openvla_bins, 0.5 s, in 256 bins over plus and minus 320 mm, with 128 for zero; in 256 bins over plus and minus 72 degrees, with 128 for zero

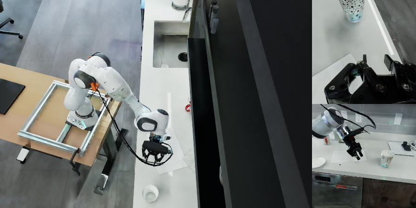R -33 354 1567, -21 91 35, -95 -27 13, 45. Camera 1570, 0 -54 -84

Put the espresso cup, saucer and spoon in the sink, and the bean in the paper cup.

118 92 156 175 140 121 61
